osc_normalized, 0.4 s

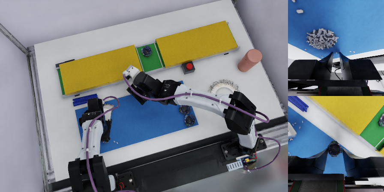R 355 79 79, 51 38 -77, 60 -80 0, 54. L 201 297 17, -2 0 -100, -38 -92 1, 22. Camera 44 151 1052, 28 -8 -96, -27 -96 0

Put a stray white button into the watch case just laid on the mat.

[-0.209, 0.115, -0.306, -0.022, 0.002, 0.071, 0.70, 0.000, 0.000, 0.000, 0.000, 0.000, 0.000, 0.51]
